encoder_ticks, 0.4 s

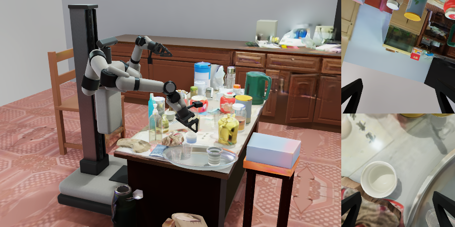R joints -72 43 -66 -86 60 49 -23, 540 -136 109, 31 34 -88, 74 -67 0, 89. L joints 34 66 126 -141 19 -49 -78, 274 255 404, 93 1 -36, -13 94 -31, 89. Camera 1005 -1714 786, -32 88 -34, 94 34 0
1232,2534,1301,1075,2729,2606,1789,89,2431,2803,3486,442,2262,1494,1156,89

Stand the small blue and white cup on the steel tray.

1277,2532,1324,1011,2885,2592,2013,90,2431,2803,3486,442,2262,1494,1156,89
